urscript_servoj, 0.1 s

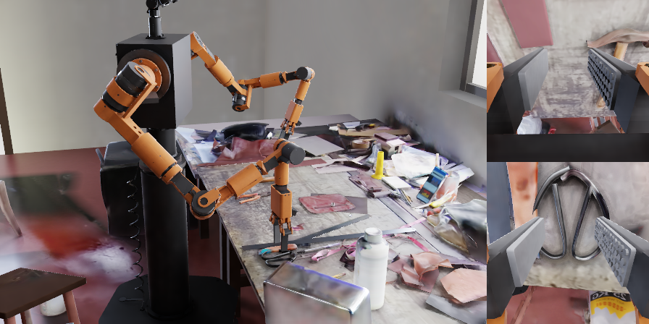R joints 139 -75 -123 -80 38 115 6, 434 -240 58, 1 1 -100, 44 -90 0, 46. L joints -121 -55 112 -86 -54 121 -39, 408 542 144, -33 -10 -94, 31 -95 -1, 37. Camera 474 -1776 895, -10 93 -34, 99 10 0
servoj([2.4268, -1.3148, -2.1527, -1.4044, 0.6591, 2.0008, 0.1064]) # right
rq_move(94) # right
servoj([-2.1197, -0.9645, 1.9597, -1.4989, -0.9481, 2.1070, -0.6791]) # left
rq_move(124) # left

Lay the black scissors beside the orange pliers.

servoj([2.4267, -1.3156, -2.1521, -1.4038, 0.6583, 2.0008, 0.1059]) # right
rq_move(90) # right
rq_move(118) # left
